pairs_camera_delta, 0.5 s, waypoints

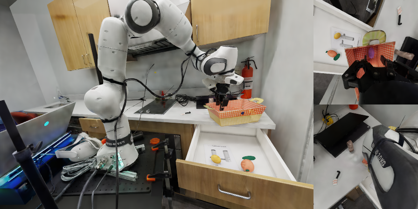R 388 13 785, 12 85 51, 3 -52 85, 56. Camera 573, -13 -95 -27

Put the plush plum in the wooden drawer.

position x=+17 y=+65 z=+39 rotation rx=+1.8 ry=-1.3 rz=-2.1
